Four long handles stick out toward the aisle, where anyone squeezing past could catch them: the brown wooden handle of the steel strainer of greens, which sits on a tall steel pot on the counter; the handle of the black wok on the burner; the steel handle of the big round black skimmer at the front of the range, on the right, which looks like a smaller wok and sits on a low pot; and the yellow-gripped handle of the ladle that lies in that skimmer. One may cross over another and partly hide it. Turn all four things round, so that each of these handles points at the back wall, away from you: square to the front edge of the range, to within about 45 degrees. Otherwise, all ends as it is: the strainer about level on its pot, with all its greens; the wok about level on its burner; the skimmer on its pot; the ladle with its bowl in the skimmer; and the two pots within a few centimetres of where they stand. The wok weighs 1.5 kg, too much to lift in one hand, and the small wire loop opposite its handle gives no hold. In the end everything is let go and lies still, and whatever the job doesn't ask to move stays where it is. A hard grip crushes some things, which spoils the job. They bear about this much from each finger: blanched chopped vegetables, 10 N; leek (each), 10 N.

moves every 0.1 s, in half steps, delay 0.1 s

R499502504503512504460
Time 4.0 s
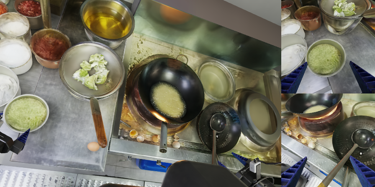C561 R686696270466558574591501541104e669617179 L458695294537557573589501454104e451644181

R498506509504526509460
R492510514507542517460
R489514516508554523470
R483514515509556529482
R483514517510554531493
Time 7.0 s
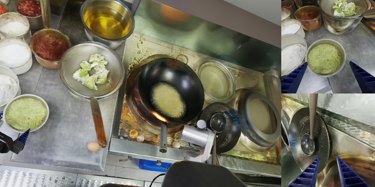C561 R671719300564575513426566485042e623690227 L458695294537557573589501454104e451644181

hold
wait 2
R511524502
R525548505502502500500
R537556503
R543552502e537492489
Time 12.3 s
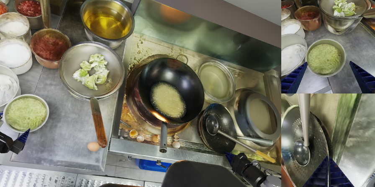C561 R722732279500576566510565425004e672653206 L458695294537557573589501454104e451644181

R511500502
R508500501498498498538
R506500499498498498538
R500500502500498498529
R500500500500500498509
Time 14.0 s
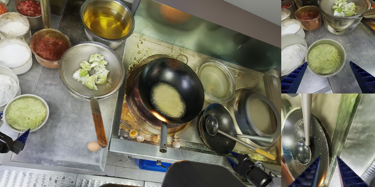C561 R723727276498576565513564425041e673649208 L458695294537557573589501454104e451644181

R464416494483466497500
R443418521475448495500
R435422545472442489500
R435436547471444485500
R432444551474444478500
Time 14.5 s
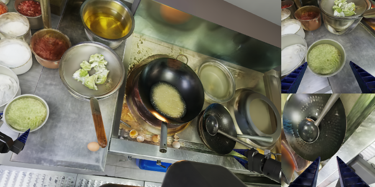C561 R712708278482588545544548424041e678635210 L458695294537557573589501454104e451644181

R435450553477446474500
R431466554480448469500
R431476554481450465500
R427492554486450460500
R427502556492452457500
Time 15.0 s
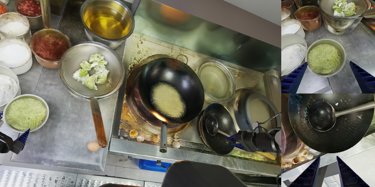C561 R697699291495598520583515446041e679627221 L458695294537557573589501454104e451644181

R425520557498454456500
R421530557502454455500
R421542557508456456500
R421548555514460457500
R436544540512470467500
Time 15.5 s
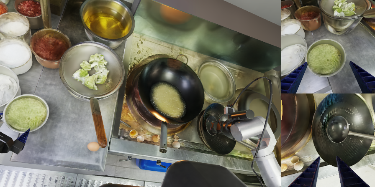C561 R681705306529592526595476479041e677632229 L458695294537557573589501454104e451644181

R450534526508478478500
R478516512504490489500
R488508500
hold
hold
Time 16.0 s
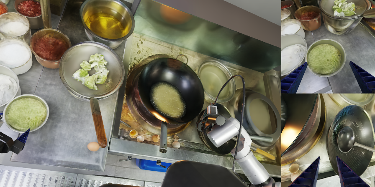C561 R673711310537586535593465490041e674641233 L458695294537557573589501454104e451644181

R508518511
R516540519502498500500
R518552521
R521552514
R516540511
R514528508
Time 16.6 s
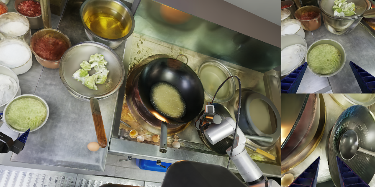C561 R676720315537586537593464490041e673645234 L458695294537557573589501454104e451644181

R507514507498500500460
R502506502498500500460
R498500500500500502473
R498502498500500500493
hold
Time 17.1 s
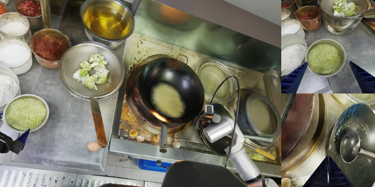C561 R678722316536586536593465490005e672647235 L458695294537557573589501454104e451644181

hold
hold
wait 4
R499502492500494500496
R497504484500486498496
R496506468499474496496
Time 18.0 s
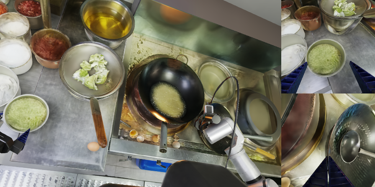C561 R678723315536586537593464493005e673645233 L458695294537557573589501454104e451644181

R498508458499464496496
R499510453499460496496
R501510453499462496496
R504510455501462496496
R508508456501460496496
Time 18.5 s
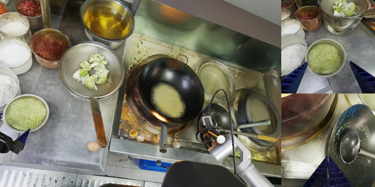C561 R678724305526584547589460522005e678634220 L458695294537557573589501454104e451644181

R512508457500460498496
R515508459500460498496
R519506460502462498496
R523506459502462498496
R527506460500460498496
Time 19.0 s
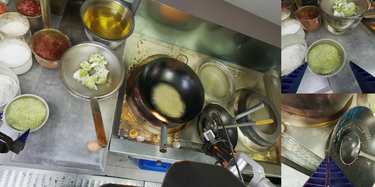C561 R682726296510582556574457551005e679618213 L458695294537557573589501454104e451644181

R530506462500460498496
R531504468500464498496
R531504472500468498496
R534500475500466500496
R538498477500462500496
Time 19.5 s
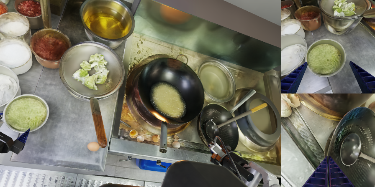C561 R689727287492582556553456573005e678612214 L458695294537557573589501454104e451644181

R541496480498460500496
R541494482498462500496
R543494488498464500496
R541494490498464500496
R538492497500470500495
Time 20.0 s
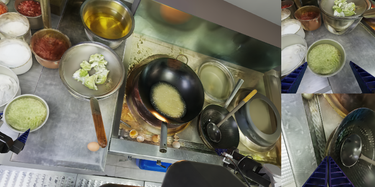C561 R699726281473584547524458588006e679619215 L458695294537557573589501454104e451644181

R535492502502474500495
R523492506502482502495
R514492510502490500495
R506494511502496500536
R502494510502498500536
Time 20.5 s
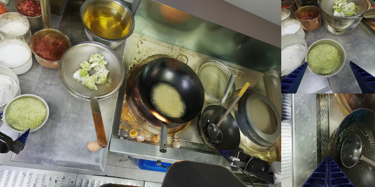C561 R705726280465584541509459591010e678630220 L458695294537557573589501454104e451644181

R499496506502500500528
R499496504502500500509
R499496504
R499496504
R498496502
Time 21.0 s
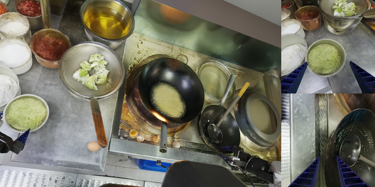C561 R705726280465584542509459591041e678630220 L458695294537557573589501454104e451644181

hold
hold
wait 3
R509482492
R515466483
R515434481500494500500
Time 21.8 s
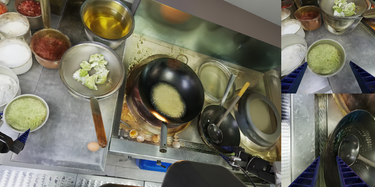C561 R706723280465584542509458590041e679628220 L458695294537557573589501454104e451644181

R507412484498488502500
R475404521502478502500
R445410555504472499500
R420418576506464499500
R417424580506460497500
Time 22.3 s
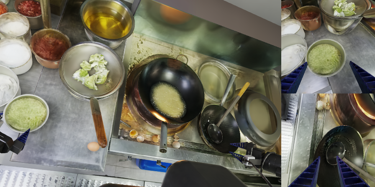C561 R701702284458583536493458590041e679617220 L458695294537557573589501454104e451644181

R414436587509456492500
R414444595514454487500
R410470598517452485500
R409488602519452480500
R411510604522454476500
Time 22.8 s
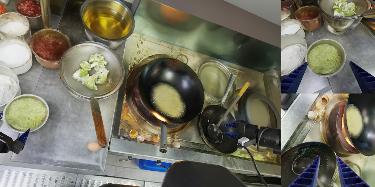C561 R681691306456586526454453576041e677616227 L458695294537557573589501454104e451644181

R414520605525454473500
R431524580520464478500
R448520560517476485500
R479512528508488490500
R489504506
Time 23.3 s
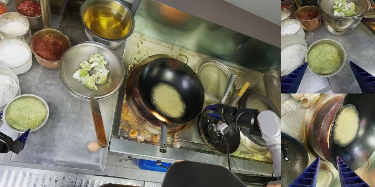C561 R665695326464589530426454549041e675622237 L458695294537557573589501454104e451644181

hold
hold
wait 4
R493524505
R484546511502500502500
R478558512
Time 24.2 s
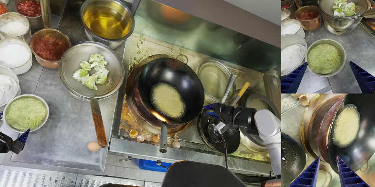C561 R663698327465589530425454548041e675624238 L458695294537557573589501454104e451644181

R482556512
R484542511
R489532508
R497518505500502500460
R500508500500500500460
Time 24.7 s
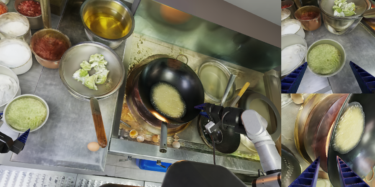C561 R659708330464588530425453548034e674630241 L458695294537557573589501454104e451644181

R502502500500500500473
R500502500500500500493
hold
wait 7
R496502491498506500497
R491502483496512503497
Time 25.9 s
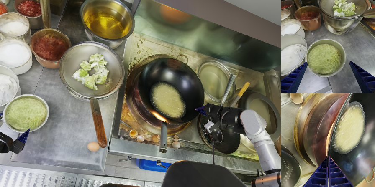C561 R658709330465588531426453548004e674629240 L458695294537557573589501454104e451644181

R476504468497520505497
R466504458495528505497
R459504455495526505497
R456504457495524505496
R456504461495522505496
